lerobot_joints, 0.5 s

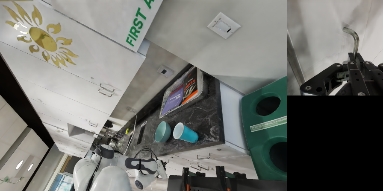R joints 66 72 -1 -84 -118 151 80, 332 610 78, 64 33 -70, -74 1 -67, 8. Camera 67 -538 737, 57 80 -21, 24 -40 -88
{"j1.pos": 66.1, "j2.pos": 71.8, "j3.pos": -0.5, "j4.pos": -84.2, "j5.pos": -118.2, "j6.pos": 150.9, "j7.pos": 80.2, "grip.pos": 9}

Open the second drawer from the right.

{"j1.pos": 75.3, "j2.pos": 68.1, "j3.pos": 6.6, "j4.pos": -94.2, "j5.pos": -112.6, "j6.pos": 138.9, "j7.pos": 83.2, "grip.pos": 0}
